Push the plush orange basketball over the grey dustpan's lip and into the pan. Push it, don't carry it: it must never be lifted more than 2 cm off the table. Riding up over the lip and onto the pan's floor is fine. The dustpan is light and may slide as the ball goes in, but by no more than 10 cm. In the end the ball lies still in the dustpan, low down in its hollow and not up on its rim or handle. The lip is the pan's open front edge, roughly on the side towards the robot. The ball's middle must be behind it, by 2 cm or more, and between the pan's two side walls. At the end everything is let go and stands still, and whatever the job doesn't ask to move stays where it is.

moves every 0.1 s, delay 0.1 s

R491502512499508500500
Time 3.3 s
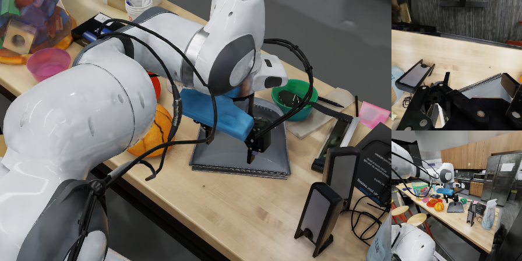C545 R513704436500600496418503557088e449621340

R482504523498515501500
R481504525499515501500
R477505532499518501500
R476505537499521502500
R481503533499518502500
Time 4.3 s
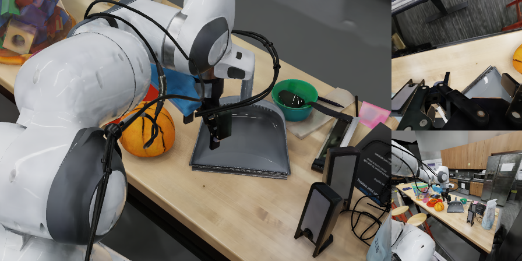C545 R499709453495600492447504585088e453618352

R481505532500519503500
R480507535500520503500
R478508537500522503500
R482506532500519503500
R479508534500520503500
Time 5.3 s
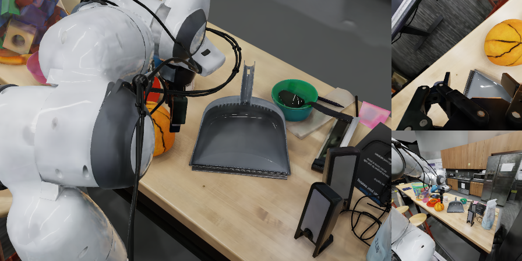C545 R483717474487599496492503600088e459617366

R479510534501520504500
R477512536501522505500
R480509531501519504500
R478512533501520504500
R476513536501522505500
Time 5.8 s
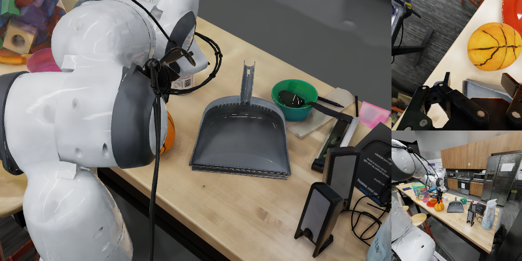C545 R476722484484599501516502599088e462617373

R479510531501519504500
R477513533502520505500
R474515536502522505500
R478512531502518504500
R475514532502520505500
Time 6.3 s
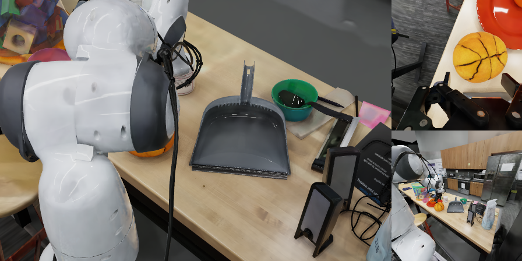C545 R468727495482598507539501592088e465619380

R475516535502522505500
R479513530502518504500
R479516530502518504500
R481516529502518503500
R483516528502518503500
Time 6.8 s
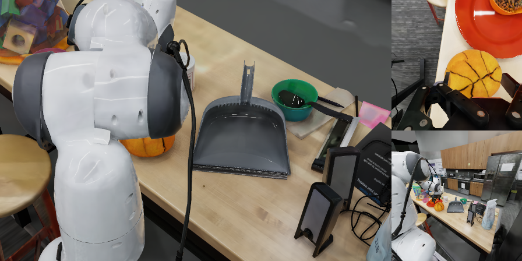C545 R461733504480597514559501581088e468621387

R487512521501513502500
R490512518501511501500
R493511516501510501500
R493510515502510500500
R494509513502509500500
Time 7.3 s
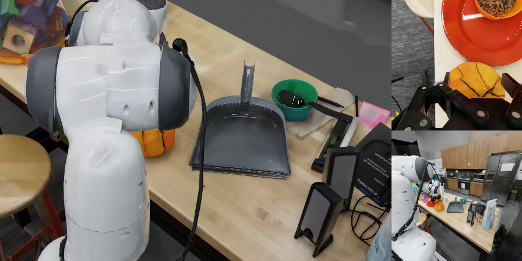C545 R457738509480596518570501571088e470623392

R494509512501508500500
R495508510501507500500
R496508510501507500500
R497508510501507500500
R498506508501505500500
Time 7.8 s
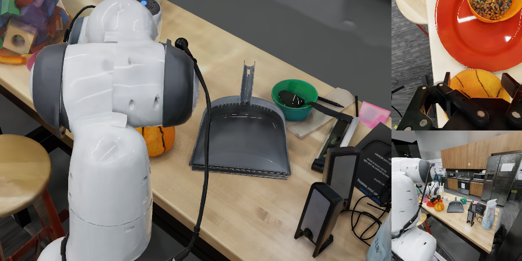C545 R455742512481596521575501566088e471624395

R500504507501504500500
R501501506
R502500505
R502499504
R501499504
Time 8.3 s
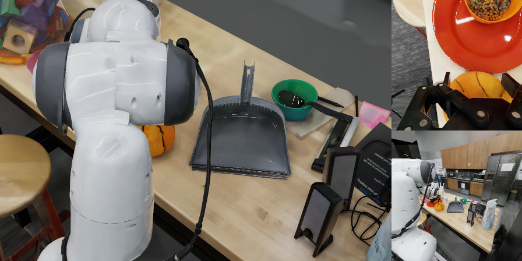C545 R455743512481596522577501564088e471624396

R501500504
R500500503
R500500502
hold
hold
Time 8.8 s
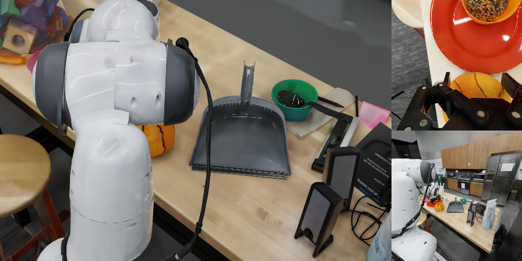C545 R455742513481596523578500563088e471625397

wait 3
R502514505500503500500
R504528510500506500500
R504534512500507500500
R503530508500505500500
R502521503
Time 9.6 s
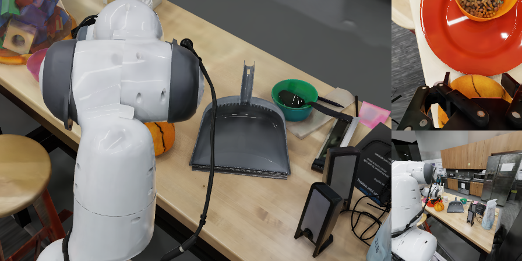C545 R456750515483596524581500558088e473627400

R506510487499500500500
R510502472498499499500
R510498471
R510497459498495498500
R509496450498491498500
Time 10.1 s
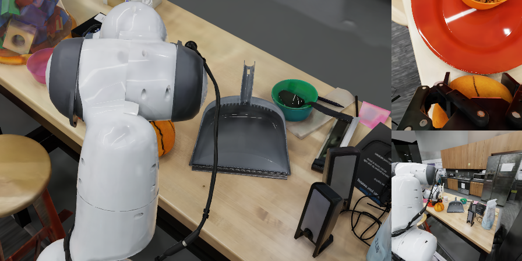C545 R458754512484596522581500559088e473627401

R507495452498491499500
R508495446497488498500
R509495442497485498500
R508496447497486498500
R510496444496485498500
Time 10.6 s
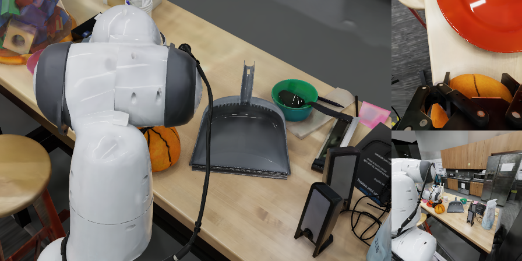C545 R461755499484597518572499570088e471623394

R512496441496483497500
R511496448496485498500
R514496446496484497500
R516496443496483497500
R514496449496486498500
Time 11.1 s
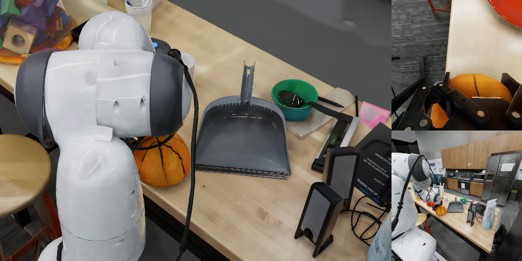C545 R465755485485598512557499582088e467620385

R518496448497485498500
R521496446497483498500
R520496452497485498500
R522496450497483498500
R523496449497479498500
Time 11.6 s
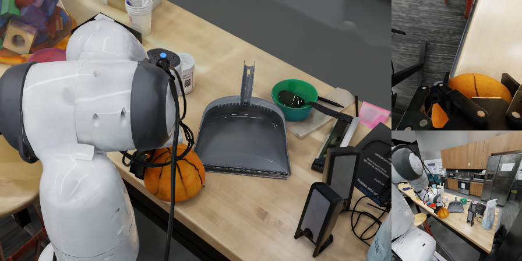C545 R472755472487599507540499591088e464618377

R518496457498483499500
R517496458498482499500
R515496459498479499500
R517496458498475499500
R518496459499473499500
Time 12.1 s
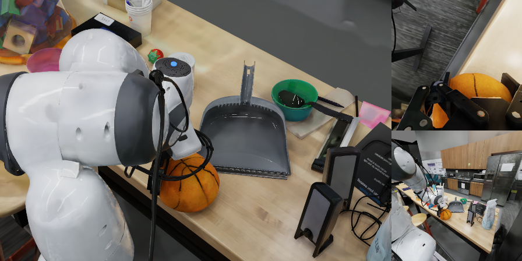C545 R478755461488599503516499599088e461617371

R522496460499471498500
R524497462499471498500
R529497466498471497500
R533497470498471497500
R535497477499471497500
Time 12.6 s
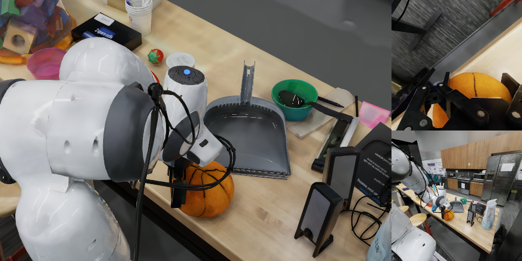C545 R487755453491600500482499598088e461617367

R536498482499471498500
R532498486499471498500
R528499489499471498500
R524499493499470499500
R522500496499470499500
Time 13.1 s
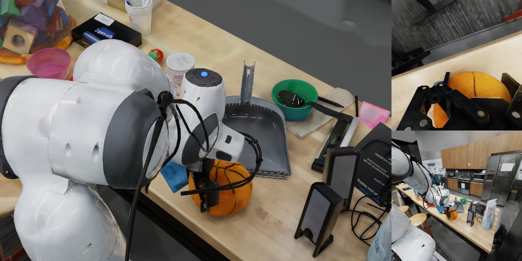C545 R499754450496600498449499586088e463617367

R522501500499470500500
R522501503499471500500
R522502510500471500500
R523502517501471499500
R522502528501477499500
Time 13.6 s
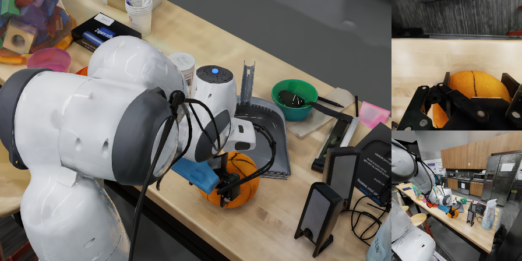C545 R506754452498600498422500563088e466617371

R521501538502482499500
R517502534502488499500
R516499537501491500500
R515496539500494500500
R512495533500495500500
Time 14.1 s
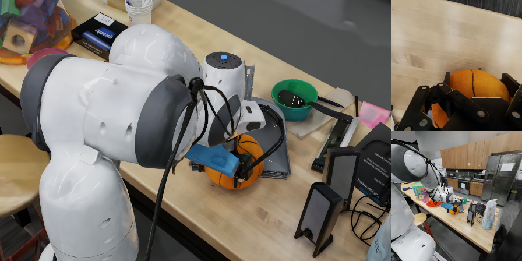C545 R512753465501600501414500551088e472619378

R512493535499493501500
R511492536498491501500
R509493530497492502500
R510494533497491502500
R511496536497491502500
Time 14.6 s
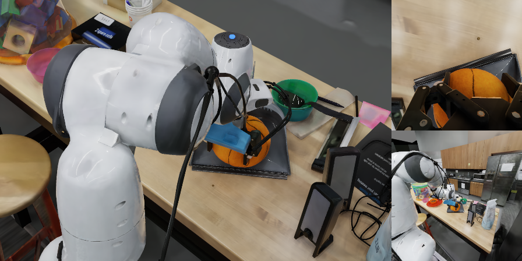C545 R517750479502600503411500546088e476621386

R509498531497492502500
R502491513497494502500
R495484496497495502500
R488463477497496501500
R483443464497497501500
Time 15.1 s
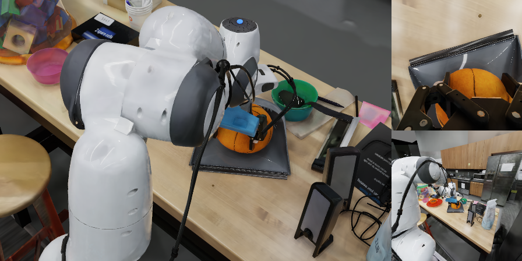C545 R520748486501600501409501542088e478623389

R483449466498497501500
R484463471499498502500
R485483477499498503500
R487496482499498503500
R488501486499498504500
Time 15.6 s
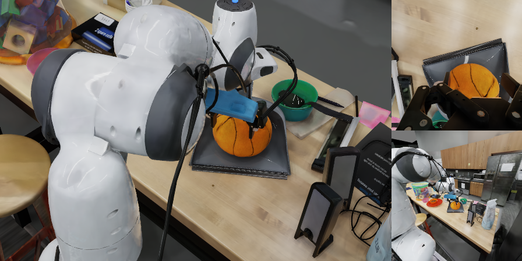C545 R518735480503600501409503541088e473619380

R489501488499498504500
R492498490499498503500
R495496493
R498496496
R500497498
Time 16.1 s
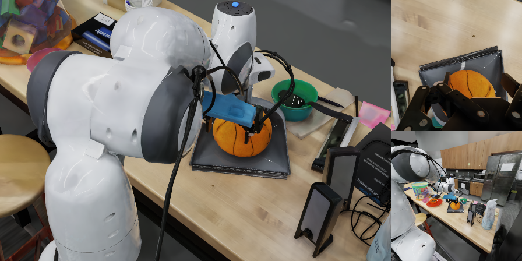C545 R515735477500600500408500539088e472619379

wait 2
R501502501
R500502501
R500501502
R500501502
R501501502
R501501502
R501501502
R501501502
R501501502
R501501502
R501500502
R501500502
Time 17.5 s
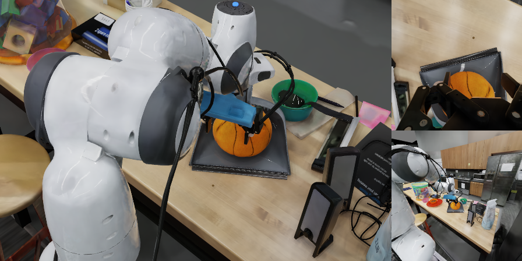C545 R515735477500600499408500539088e471618378

R501499502
R501499502
R491509495501496500500
R482519488500491500500
R473528481501487501500
R476523484502490500500
R476526483502489500500
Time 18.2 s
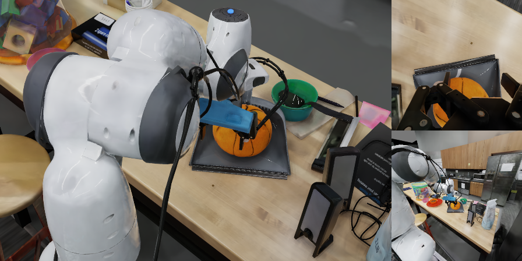C545 R510741474498600498405499531088e471619379

R475527482503487500500
R474530481503486500500
R479524483503489499500
R483522486503490499500
R486520489503491499500
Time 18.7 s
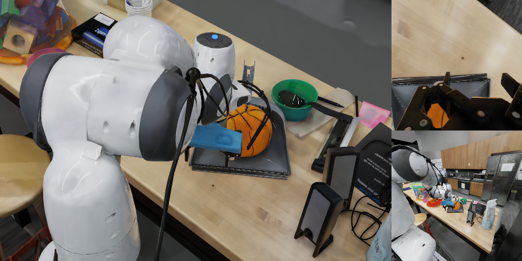C545 R503751469497600498402498517088e470619379

R488520491503491500500
R489519492502492500500
R491517494502493500500
R493512496502495500500
R494510497503497499500
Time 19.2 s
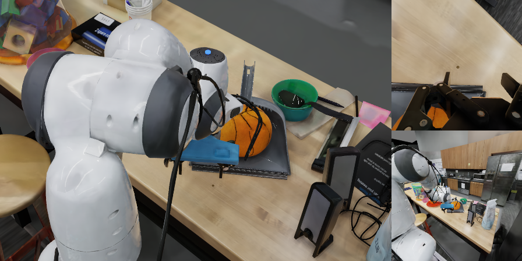C545 R500757467497600498400497509088e471619381

R495510498503498499500
R495510497503498499500
R495511497
R495511497
R495508497
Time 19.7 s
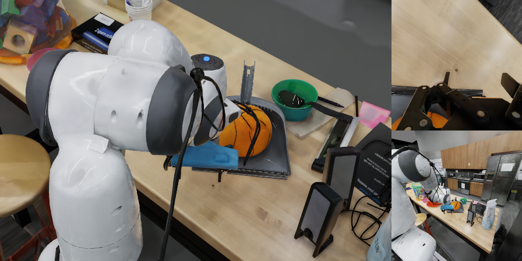C545 R499760467497600499400497508088e472619382

R495506497
R496503498
R496502498
R497501498
R497501498
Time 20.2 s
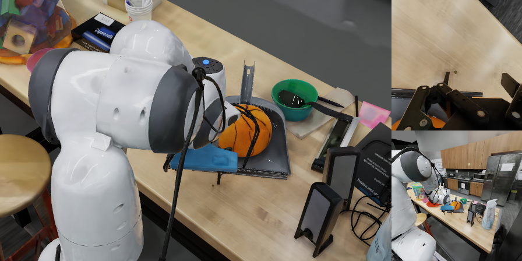C545 R499761466497600499400497507088e472620383

R497501497
R498500497
R499498498
R501497499
R501496499
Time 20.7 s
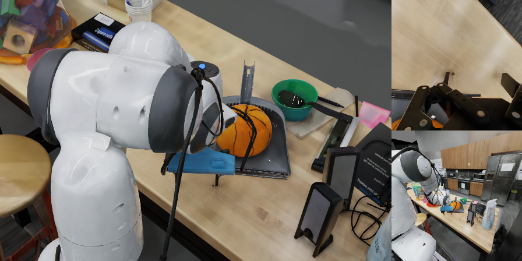C545 R498762466497600500400497506088e472620383

R501497499
R501499499
hold
hold
hold
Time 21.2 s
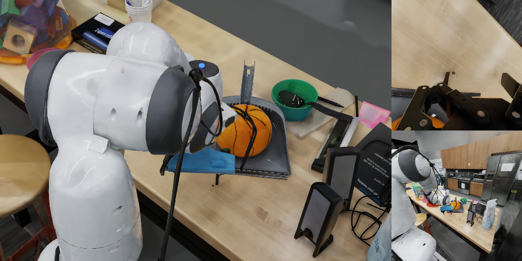C545 R498761466498600501400498506088e471619382

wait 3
R500502500
R501504499
R502506499
R503508499
R502508500
R502508501
R502508502
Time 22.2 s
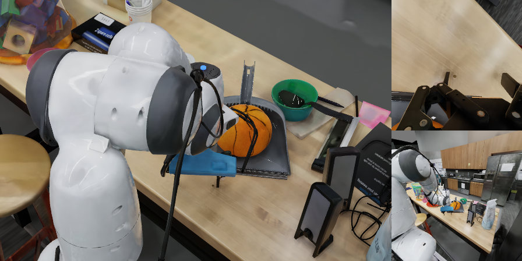C545 R499762465497600500400497507088e472619382

R502508503
R502508503
R502507503
R502507503
R502507503
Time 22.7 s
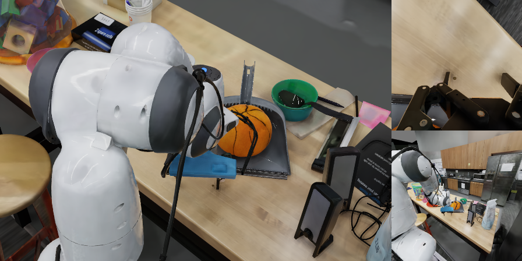C545 R499764465497600500400497507088e472620383

R502507503
R502508503
R502508502
R501509502
R501510502
R500500500
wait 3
R494500500
R489501500
R484501500
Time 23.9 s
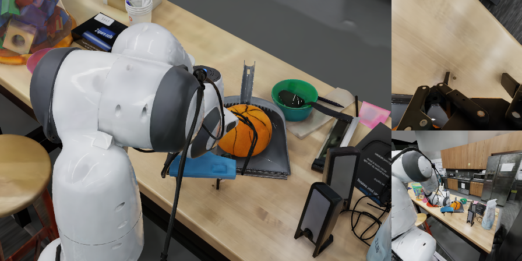C545 R498764465497600500400497506088e472620384

R481501500
R481501500
R481501499
R486496499
R491492499
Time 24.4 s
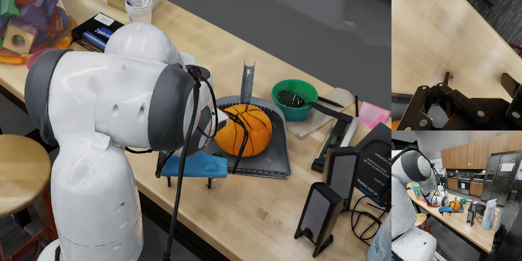C545 R493764465497600500400497504088e470619382

R495474499
R497456499
R498438498
R498424498
R498440499
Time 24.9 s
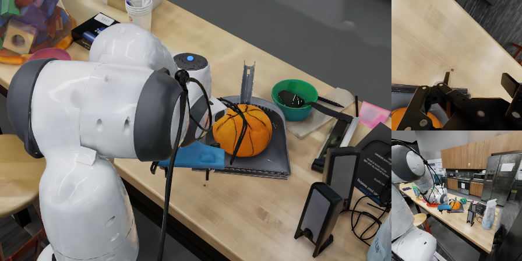C545 R492751466498600501400498506088e466618375

R498462498
R498484497
R498496498
R499501498498501502500
R499501499
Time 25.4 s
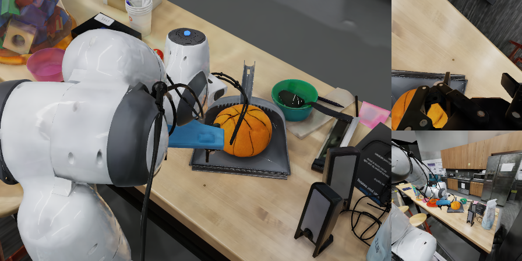C545 R492741465498600502400498506088e462617366

hold
hold
R501500502
R502499502
R502499502
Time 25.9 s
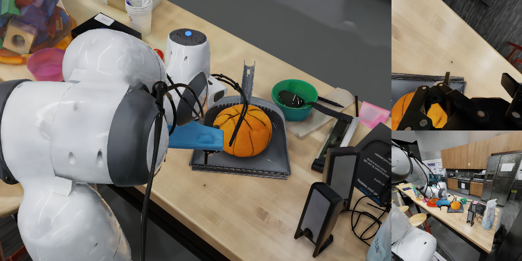C545 R491742465497600501400497507088e462617366

R502499502
hold
hold
hold
hold
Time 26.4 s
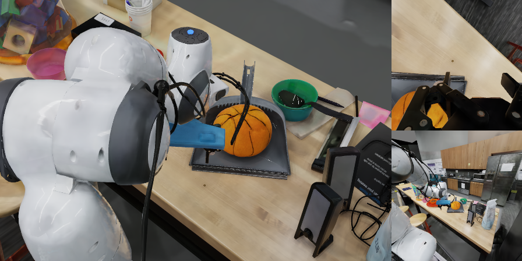C545 R492741465497600501400497507088e462617367

hold
hold
hold
hold
hold
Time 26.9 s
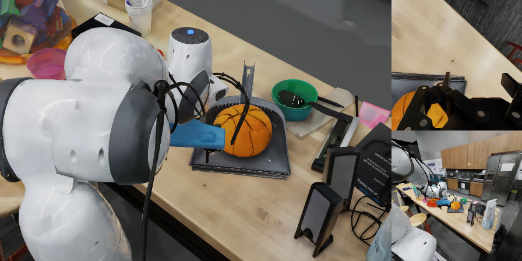C545 R492741465497600501400497507088e462617367

hold
hold
hold
hold
hold
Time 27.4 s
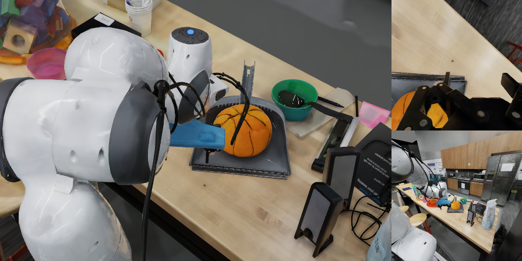C545 R492741465497600501400497507088e462617367

done
